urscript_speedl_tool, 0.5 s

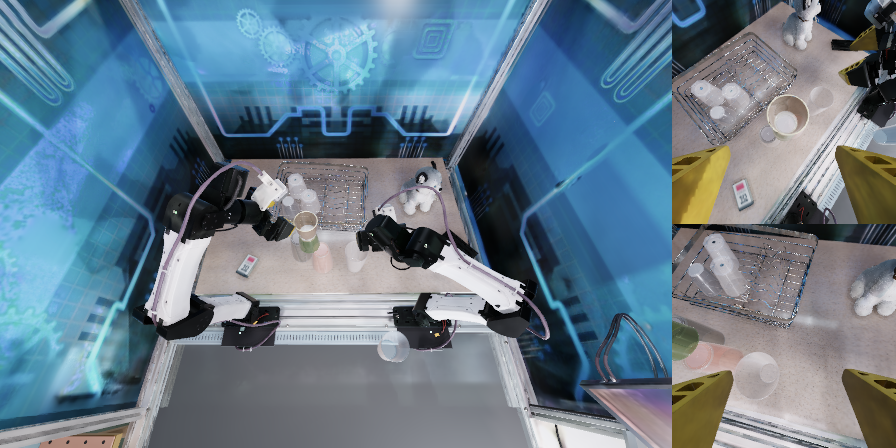R 129 695 375, -17 73 66, 98 3 22, 92. L -152 568 364, 53 74 42, 65 -4 -76, 92. Camera 953, 0 86 51, 100 0 0

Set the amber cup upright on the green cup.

halt
